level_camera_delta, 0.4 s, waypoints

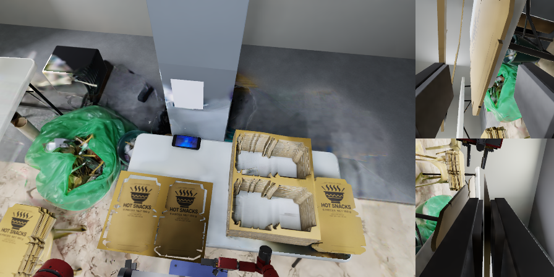R 12 1346 88, -99 -3 10, 3 -100 0, 5. L -332 1372 78, -7 19 98, 21 96 -17, 46. Camera 1398, 2 87 49, 100 -2 0

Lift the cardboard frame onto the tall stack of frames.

R500500500500500500495 L461507510517522523501
